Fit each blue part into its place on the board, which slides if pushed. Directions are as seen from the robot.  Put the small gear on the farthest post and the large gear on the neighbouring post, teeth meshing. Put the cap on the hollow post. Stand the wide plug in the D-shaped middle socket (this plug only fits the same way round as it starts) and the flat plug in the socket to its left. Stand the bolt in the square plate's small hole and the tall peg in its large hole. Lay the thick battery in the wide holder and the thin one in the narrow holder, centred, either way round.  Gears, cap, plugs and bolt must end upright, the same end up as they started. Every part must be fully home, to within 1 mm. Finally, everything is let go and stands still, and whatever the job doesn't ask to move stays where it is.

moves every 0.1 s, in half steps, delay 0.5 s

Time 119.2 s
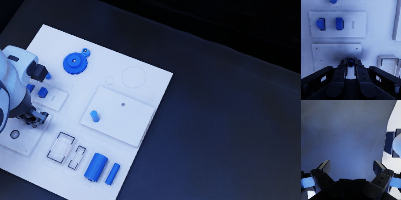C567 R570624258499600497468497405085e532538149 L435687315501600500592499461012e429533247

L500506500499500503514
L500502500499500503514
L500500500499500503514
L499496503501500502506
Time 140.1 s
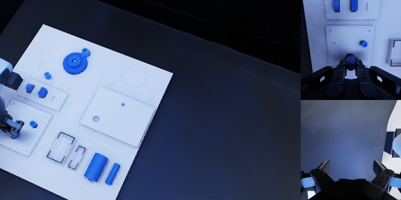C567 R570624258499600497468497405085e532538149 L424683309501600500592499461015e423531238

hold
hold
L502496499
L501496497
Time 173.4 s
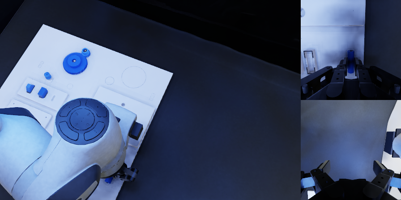C567 R570624258499600497468497405085e532538149 L482687287501600500592499460014e438532238

L432486513
L441490509
L450496508498500501490
L458502507
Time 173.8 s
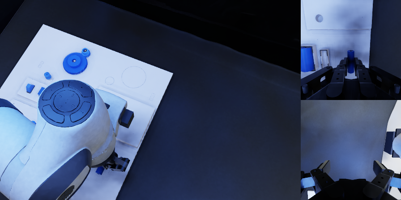C567 R570624258499600497468497405085e532538149 L474680292500600501592500460014e433530231

L465504505
L472504504
L478508504
L481512505
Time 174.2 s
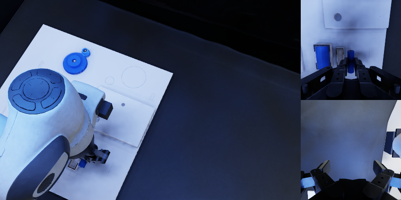C567 R570624258499600497468497405085e532538149 L467681294500600500592500461014e431530230

L482516504
L484514504
L486514503
L489512504
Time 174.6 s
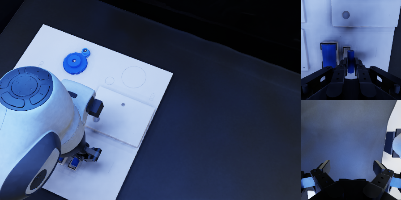C567 R570624258499600497468497405085e532538149 L463682294500600500593500462014e431530231

L489506504
L489502504
L491498505
L491496505
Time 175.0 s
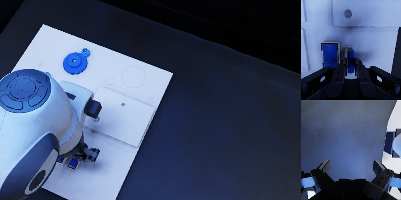C567 R570624258499600497468497405085e532538149 L463684294500600500593500462014e432531234

L491496505
L491496505
L495496504
hold
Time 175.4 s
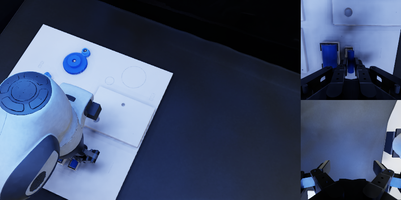C567 R570624258499600497468497405085e532538149 L462685294500600499593500462014e432531236

L502496499
L504496499
L504496499
L504496499
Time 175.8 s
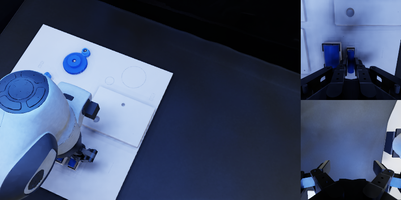C567 R570624258499600497468497405085e532538149 L461685295500600499592500461014e432531236

L502496499
hold
hold
hold
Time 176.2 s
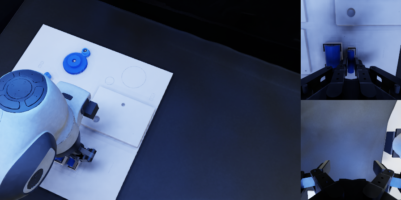C567 R570624258499600497468497405085e532538149 L461685295500600500592500460014e432531236

hold
L500502496
hold
hold
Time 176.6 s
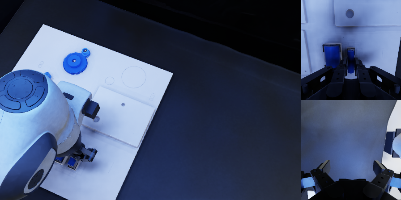C567 R570624258499600497468497405085e532538149 L461685295500600500592500460014e432531235

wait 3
L500504500
L500508500500502500490
L500510500
L500512500
L500514500
L501516502
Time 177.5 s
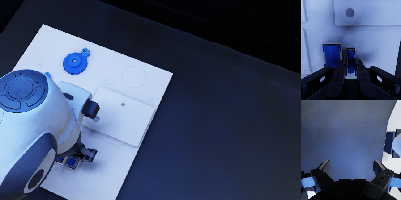C567 R570624258499600497468497405085e532538149 L461685295500600500592500461014e432531235

L501518502
L501518502
L501518504
L502514506
L503514507
L503512507
L503512507
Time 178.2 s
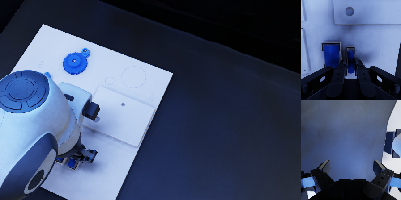C567 R570624258499600497468497405085e532538149 L461686294500600499592500460014e432531236

L502510506
L501508504
L501504504
hold
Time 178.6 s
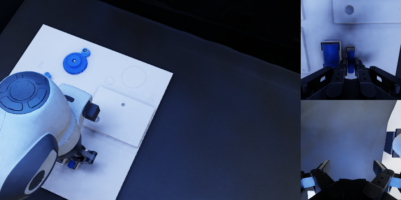C567 R570624258499600497468497405085e532538149 L461686294500600499592500460014e433531237

hold
hold
hold
hold
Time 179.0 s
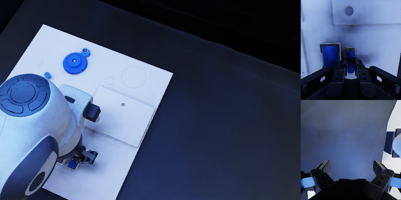C567 R570624258499600497468497405085e532538149 L461688295500600500591500459014e434532239

hold
hold
L498500501
L498502501
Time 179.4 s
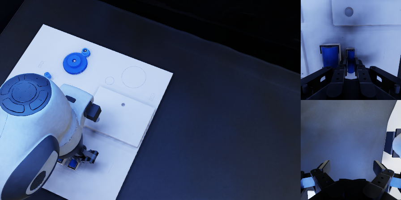C567 R570624258499600497468497405085e532538149 L462688295500600500591500460014e434532239

L498504501
L500506500
L500508500
L500508500
L500510500
L500510500
L500508500
L501506502
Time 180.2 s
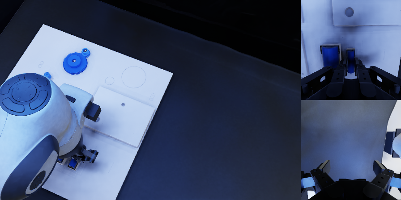C567 R570624258499600497468497405085e532538149 L461688295500600500591500460014e434532240

L500506500
L500504500
L500504500
L500504500
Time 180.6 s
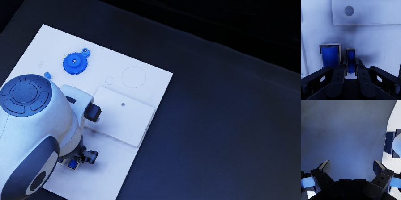C567 R570624258499600497468497405085e532538149 L461689295500600500591500460014e434532240

L500504500
L500504500
L500504500500500500514
L500502500500500500506
L500500500500500500506
L499498498
L500480500
L502464499
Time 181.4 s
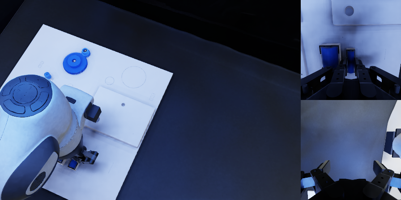C567 R570624258499600497468497405085e532538149 L461689295500600500591500460018e434532241

L502456499
L501450497
L500440496
L499434492
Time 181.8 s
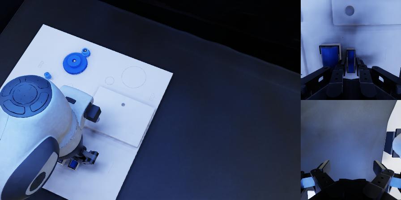C567 R570624258499600497468497405085e532538149 L461689295500600500592500460020e434532241

L501416491
L502402489
L503376490499500496540
L503358492500500496540
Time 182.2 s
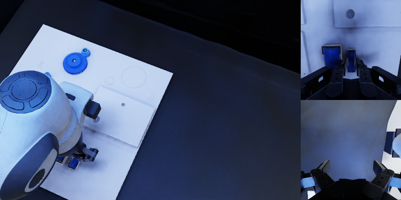C567 R570624258499600497468497405085e532538149 L461686296499600500592501460020e432531236

L503344497500502494540
L502338499500502494540
L497354520499502492540
L491372540497502493536
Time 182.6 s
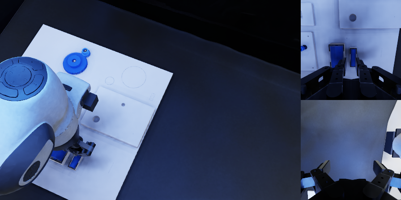C567 R570624258499600497468497405085e532538149 L460674298497600500592502461027e427530222

L487416561495504493527
L483454573493504494519
L485482568492504497510
L485498568491504499500
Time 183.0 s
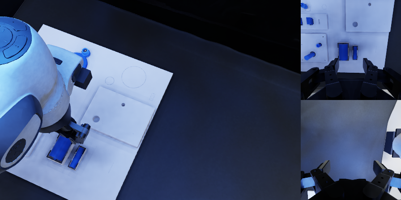C567 R570624258499600497468497405085e532538149 L460655301497600501592503462058e422531209

L488502564491506499500
L491500557493506498500
L494500552495506498500
L495498544497506497500
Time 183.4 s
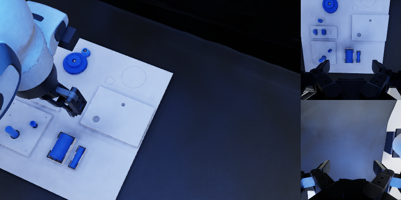C567 R570624258499600497468497405085e532538149 L457645313500600503593501463085e422531209

L497498537497506499500
L498496529497506499500
L500498522497506499500
L500500517499506498500
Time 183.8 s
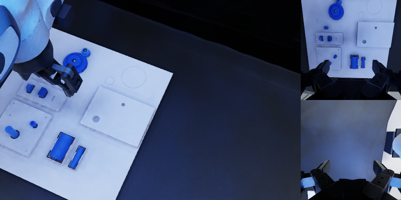C567 R570624258499600497468497405085e532538149 L455646320499600501593501463085e424530217

L499502515499506498500
L499502513499506498500
L499504509499506498500
L500504506499506498500
